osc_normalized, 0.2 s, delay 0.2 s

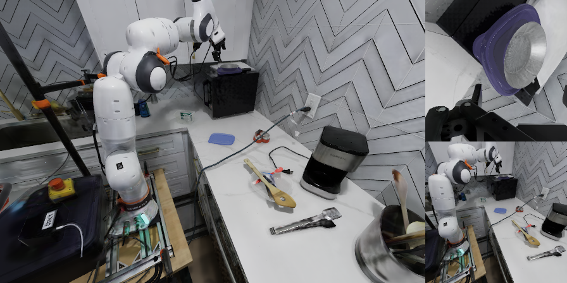R 652 409 456, 56 41 -72, 55 46 70, 88. Camera 121 -550 586, 35 74 -58, 90 -44 -1

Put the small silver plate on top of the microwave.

[0.000, 0.000, 0.000, 0.000, 0.000, 0.000, -1.00]
